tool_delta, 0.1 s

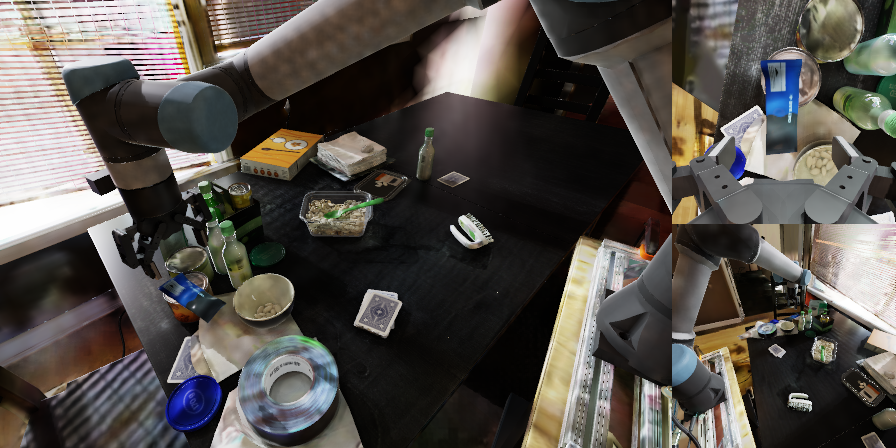R -278 370 413, 0 100 0, 55 0 84, 85. Camera 542, -2 60 80, 100 4 0

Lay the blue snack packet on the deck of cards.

R497499525501501499487
